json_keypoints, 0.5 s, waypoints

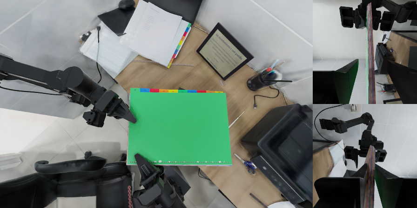R 53 -91 326, 15 99 2, -9 0 100, 9. L 116 -4 322, 17 -99 -2, -1 2 -100, 51. Camera 137 -79 762, 14 14 -98, 70 -71 0
{"right": {"points": [35.5, -209.4, 323.6, 54.6, -90.7, 311.2, 52.2, -90.8, 340.0]}, "left": {"points": [95.7, 114.2, 324.4, 115.6, -3.5, 286.8, 116.1, -4.7, 357.6]}}

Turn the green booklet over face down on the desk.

{"right": {"points": [35.5, -209.5, 324.2, 54.8, -90.9, 315.9, 53.1, -90.9, 335.8]}, "left": {"points": [95.5, 113.1, 325.3, 115.4, -5.2, 314.1, 115.6, -5.3, 334.1]}}
